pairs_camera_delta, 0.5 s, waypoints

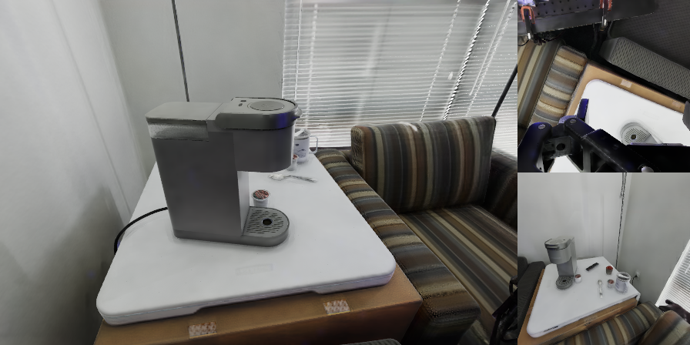R 304 -224 191, -1 94 34, -85 17 -49, 88. Camera 432, -1 -86 -51

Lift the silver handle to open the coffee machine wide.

position x=-32 y=+3 z=+38 rotation rx=+3.7 ry=-10.6 rz=+1.4
